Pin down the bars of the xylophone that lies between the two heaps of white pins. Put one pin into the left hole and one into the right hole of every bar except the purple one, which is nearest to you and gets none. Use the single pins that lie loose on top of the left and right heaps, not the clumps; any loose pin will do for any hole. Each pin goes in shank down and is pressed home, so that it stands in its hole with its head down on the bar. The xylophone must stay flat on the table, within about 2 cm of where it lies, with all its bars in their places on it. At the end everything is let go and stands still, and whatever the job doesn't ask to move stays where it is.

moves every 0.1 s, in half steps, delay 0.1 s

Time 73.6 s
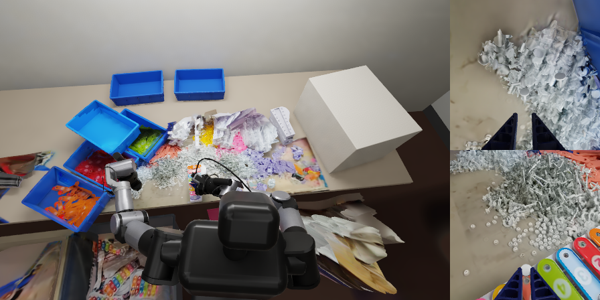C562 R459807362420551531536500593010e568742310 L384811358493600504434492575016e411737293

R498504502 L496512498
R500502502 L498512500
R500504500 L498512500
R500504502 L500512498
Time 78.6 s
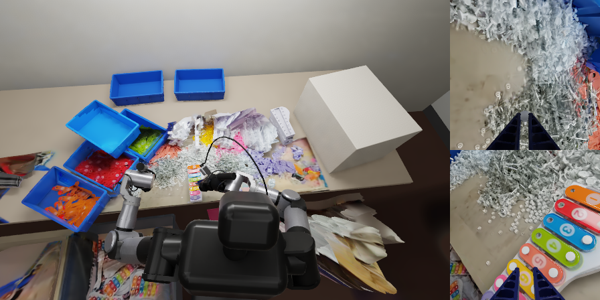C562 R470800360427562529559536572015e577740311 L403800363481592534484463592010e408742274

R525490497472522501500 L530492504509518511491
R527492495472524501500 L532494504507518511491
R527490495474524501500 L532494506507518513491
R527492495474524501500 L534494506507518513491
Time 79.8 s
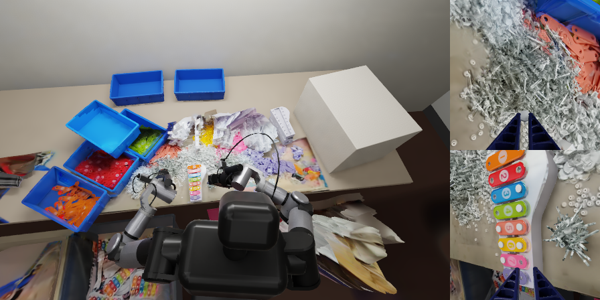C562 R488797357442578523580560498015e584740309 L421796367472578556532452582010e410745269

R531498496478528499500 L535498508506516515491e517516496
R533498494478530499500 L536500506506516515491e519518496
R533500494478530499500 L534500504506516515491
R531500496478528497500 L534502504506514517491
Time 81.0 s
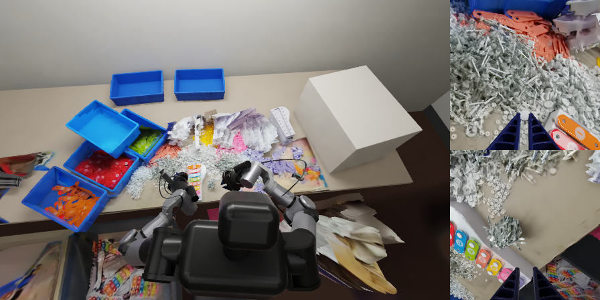C562 R507798354460590516553537424015e590742305 L440797371466557575572464559010e418752271

R529506495484532496500e498516484 L526508505504512519491
R527506493484534498500 L526510505504510519491
R527506493484532496500 L524508505504510519491
R529508495484532496500 L524510503504510521491
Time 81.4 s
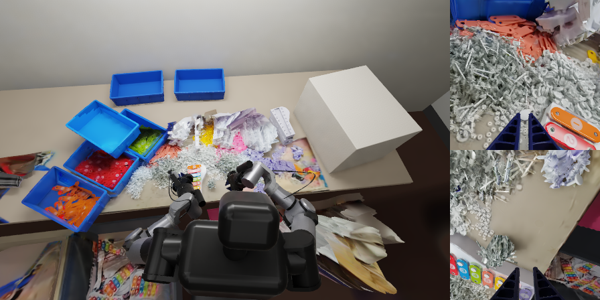C562 R514800353466593514533525409015e589744303 L445798372465549580581473552010e422754273

R525508497486534496500 L522510503504510521491e524514501
R525510495487534494500 L522512503504510521491
R523508495486532496500 L520514502504508521491
R525510497488534497500 L522516503504508519491
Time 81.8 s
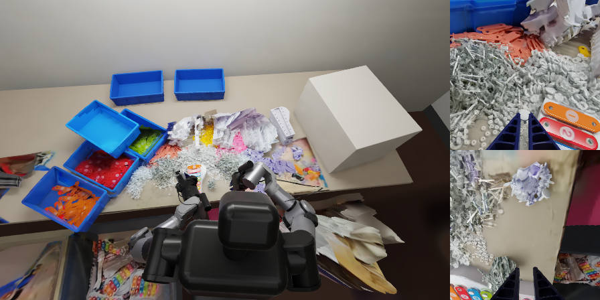C562 R519802352473596511509514401015e589746301 L450800373464541584588485545010e426756273

R525512497489536495500 L522514505504506519491
R521512492489534495500 L520516504502504516491
R521512494489534495500 L516516502503504512491
R523516495489534495500 L510514501501504510491
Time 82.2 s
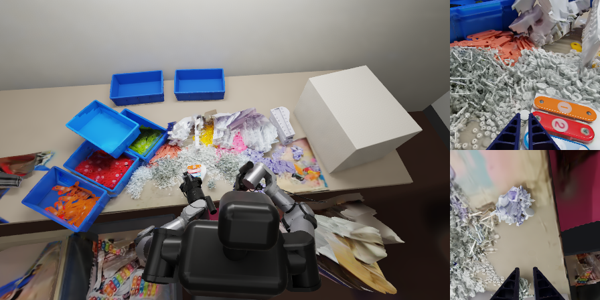C562 R524804351479597509483506402015e588747299 L454802374463534587591495541010e431758275

R525520497491536493500 L510514501501502508491
R525526495491532493500 L510512503
R519526494493524495500e510498497 L506514501
R515518496496516498500e514492502 L502506500500502502491
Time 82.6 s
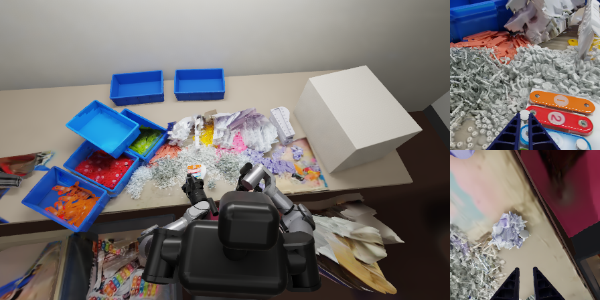C562 R528808350485599507460500408015e587749298 L456805375463531587592499539010e433759276

R512514499498506498500 L502506500
R508516499498506500500 L500506500
R506516499 L500506502
R506514499 L502506502
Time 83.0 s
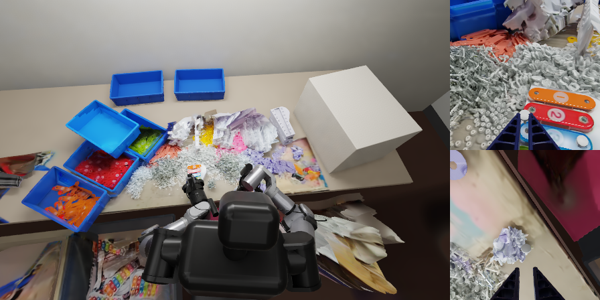C562 R530811350487599506455499411015e589748298 L457807375463531588592500539010e434760276

R504512498 L502506500
R504512497 L502504500
R504512498e508494503 L502504500
R502514498e507494505 L500506500
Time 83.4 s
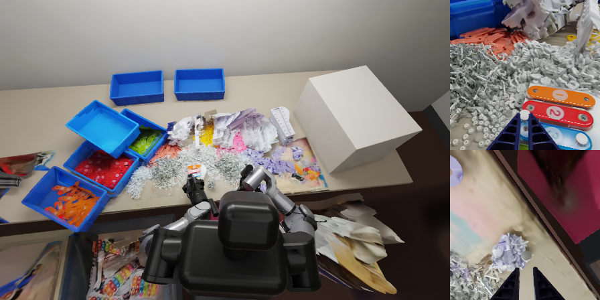C562 R531814350486599506454499411015e589749297 L457808375463531588592500539010e435760277

R504508500 L500504500
hold
hold
hold
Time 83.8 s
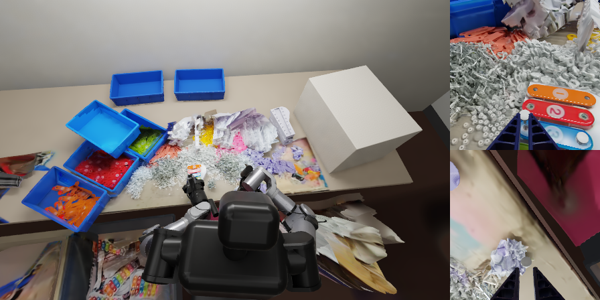C562 R531815350487599506454499411015e590748298 L457808375463531588592500539010e435760277

hold
R500504500 L500506500
R498506502 L502510498
R498508500 L502512498
R498510500 L500510500
R498512500 L498508500
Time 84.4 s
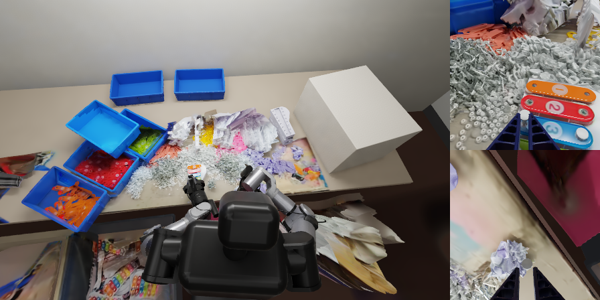C562 R531816350487599506454499411015e590748297 L457810375463531588592500539010e436760277

R498512498 L500506500
R498510500 L500508502
R500510500 L500508504
R500506498500500498484 L498508502
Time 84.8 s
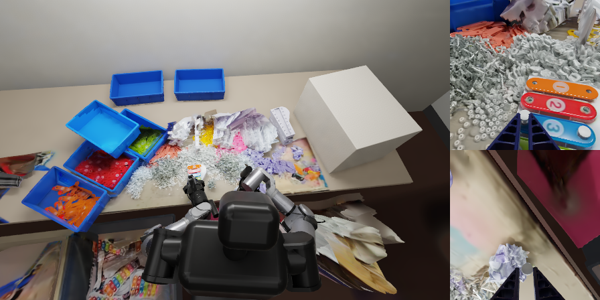C562 R531818350487599506454499411015e589749297 L457812375463531588592500539010e436760277

R500504498500500498484 L500508500
R498502498500500500491 L500506500
R498502498500500500491
R498502498500500500491
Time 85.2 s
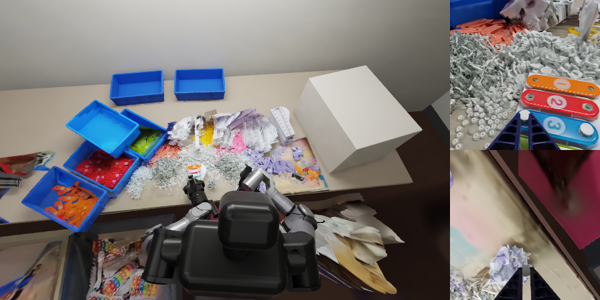C562 R531819350487599506454500411010e589749297 L457813375463531588592500539010e437760277

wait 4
R498484498 L500500500500500500514
R494466499 L500500500500500500506
R483450508504486502491 L500490500
R472444513507474505491 L500478502
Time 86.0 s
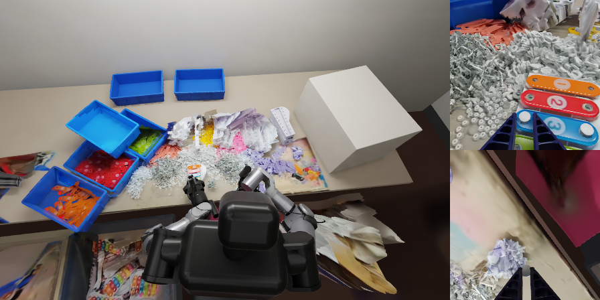C562 R529815350487599506455499410010e589748298 L457813375464531588592500538016e437760277

R472454513511468505491 L496484502500498500491
R472464513513466506491 L494496499500498500491
R473474511513464506491 L496510498
R473478511513464506491 L496518498
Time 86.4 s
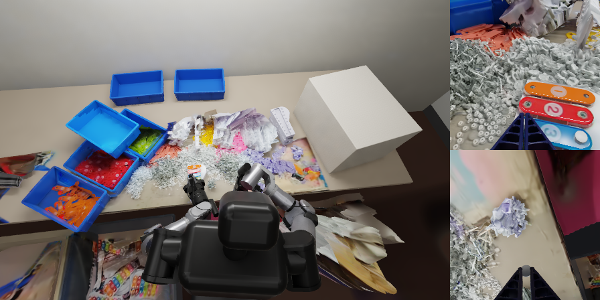C562 R524807352481598509478505403010e590745302 L457810376463531588592499539003e436760277

R477482509513466506491 L498514498
R475482509515466506491 L498506500
R475482509516466504491 L498492500
R473482509516464504491 L498482498
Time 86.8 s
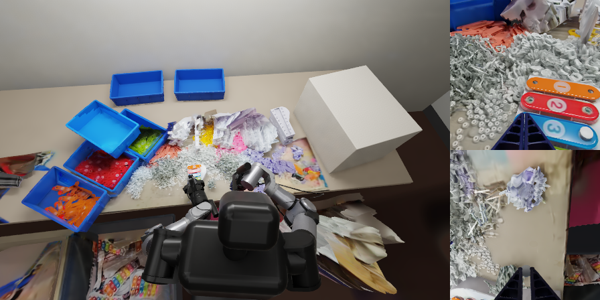C562 R518803353475596513504515401010e590743303 L457812375463531588592499539003e436760277

R473484511516464504491 L486470496498500498513
R473486511518466502491 L478466495496498498513
R473488511518468502491 L467462492493496491507
R471488511518468502491 L459462489488496484500
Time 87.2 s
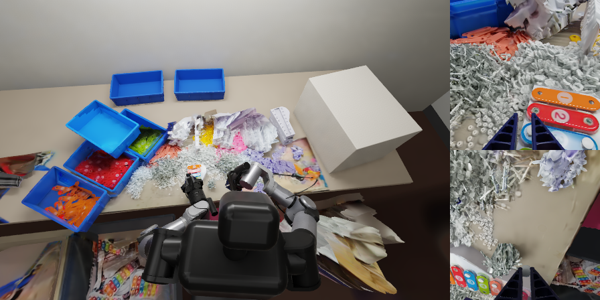C562 R512801355468593517529527408010e590742305 L455806375464534587592498539015e432759276

R469490510518468502491 L451466490486494484500
R469490510518466502491 L455470491484494482500
R469490510520466500491 L451476488482492482500
R468490512520468500491e485502504 L449478490484492482500
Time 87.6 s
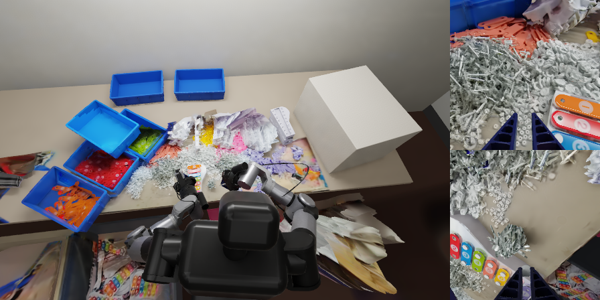C562 R505799356462590521551539423010e589740307 L446801372466549580590492544016e421753274

R465492510520468500491e483504504 L447480490484492482500
R466492512520470500491 L445482487484492484500
R468494512522470501491 L441484487484492484500e463470488
R466494512522470501491 L439488487482492484500e465468488
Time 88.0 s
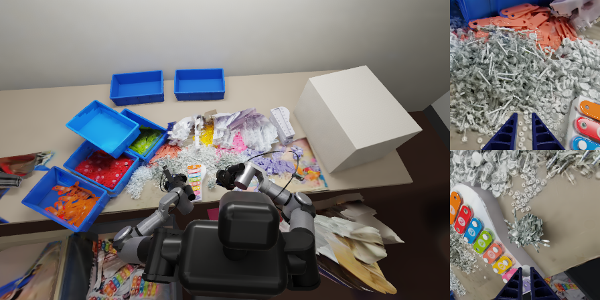C562 R498797358456586525567550445010e586740308 L435798369469564570585486550016e412746273

R467496510522470499491 L437488488484490486500
R466494512522470499491 L437490488484490486500
R467496510524470499491 L435496486482490486500
R467496510524470499491 L431496488481490488500
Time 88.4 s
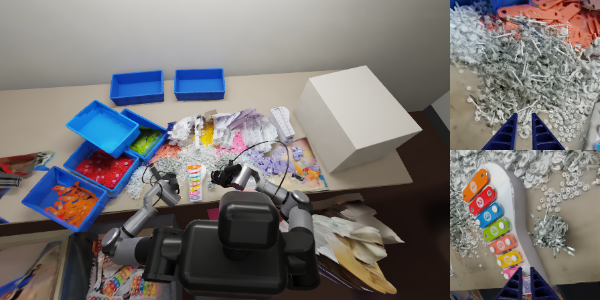C562 R491797360450582528577557471010e583739310 L423797366474577559580483558016e405739272

R467498510525472497491 L433500486481488488500
R468498512525472497491 L433502486483488488500
R467500510527472497491 L433504486482488486500
R469500510527474497491 L433506486481488488500
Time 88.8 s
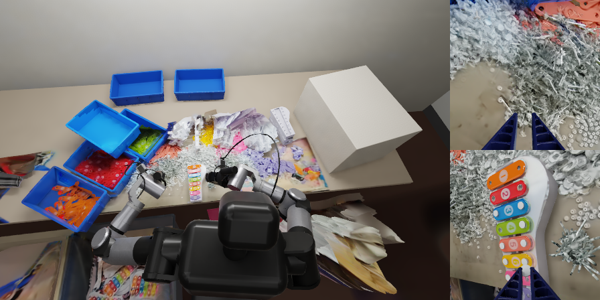C562 R484797362445577532581558499010e581738312 L411798363479587545573483566016e400732273

R469502508527472497491 L437508488481488490500
R471502511527472497491 L441510487479486487500
R471502511527474497491 L441512489479486487500e503496527
R471502511529476495491 L443514489481486490500e506500531
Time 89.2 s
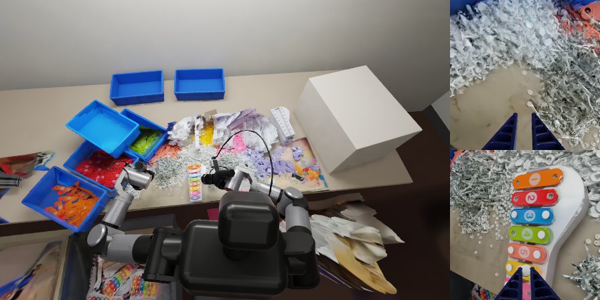C562 R477797363440572535580554527010e578737313 L399800360485594530566487574016e398728277

R473504511529476495491 L453518488481486490500
R471504509529474495491 L457520489479486489500
R475504509529476495491 L461522489481488490500
R475504509529476495491 L467524490485490492500
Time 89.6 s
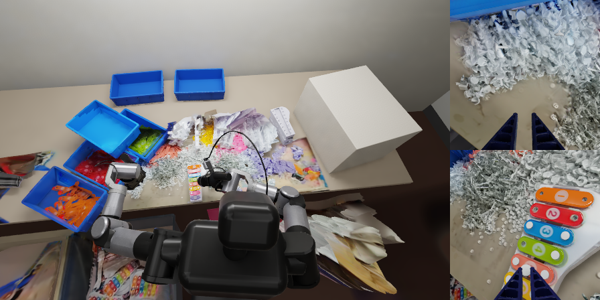C562 R471798365435566538574543552010e575737314 L389804358490598515558494581016e400727285

R477508509531476494491 L475524491487492494500
R477508509531478494491 L481522492491494495500
R477510507531478494491 L485520494493496495500
R477510509531480494491 L486520496494496497500
